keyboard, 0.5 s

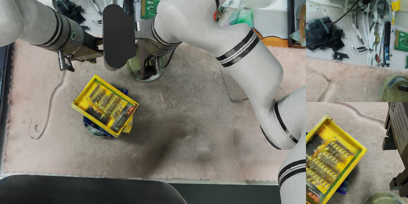R 100 813 200, -10 100 -1, -10 0 100, 48. L 24 778 196, 44 90 4, 89 -44 10, 44. Camera 864, 15 98 14, 99 -15 0

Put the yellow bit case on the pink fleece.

R> a19 r14 s23 q27 j1 L> a3 r12 s84 q6 l1
